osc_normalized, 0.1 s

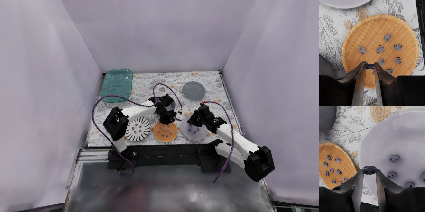R 203 -167 77, 56 32 -76, -18 -85 -49, 21. L 188 -13 91, -20 -51 -84, -96 27 7, 15. Camera -179 38 941, 51 1 -86, -2 -100 -2

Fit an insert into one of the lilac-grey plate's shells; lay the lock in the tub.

[0.000, 0.038, 0.021, 0.034, -0.067, 0.074, 1.00, 0.016, 0.012, 0.038, -0.068, 0.034, 0.034, 1.00]
